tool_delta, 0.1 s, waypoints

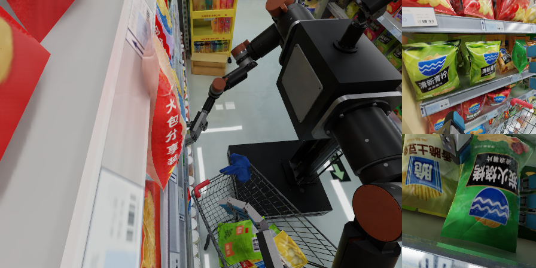R -132 974 702, -92 10 37, 38 33 86, 86, tips -100 -47 146, -131 -156 145, -99 -168 142, -70 -182 139. L 89 720 68, -92 38 -9, -23 -33 92, 144, tips -105 36 147, -157 205 127, -127 222 126, -94 234 127. Camera 583, 0 83 57, 100 0 0

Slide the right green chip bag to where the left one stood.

R500495502510496498499t500500500i500501500m500500500r500500500 L500500500500500500501t500500500m500500500r500500500
